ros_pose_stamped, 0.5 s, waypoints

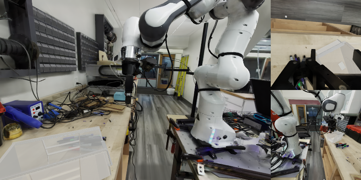R 416 127 231, 0 27 -96, -10 96 27, 69. Camera 370 566 375, 4 -98 -21, -100 -5 5
pose: {position: {x: 0.4157, y: 0.1267, z: 0.2312}, orientation: {x: -0.051, y: 0.990, z: 0.135, w: 0.005}}
gripper: {position: 0.0692}

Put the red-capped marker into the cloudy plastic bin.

pose: {position: {x: 0.4987, y: 0.1197, z: 0.1795}, orientation: {x: -0.022, y: 0.987, z: 0.161, w: 0.002}}
gripper: {position: 0.0566}
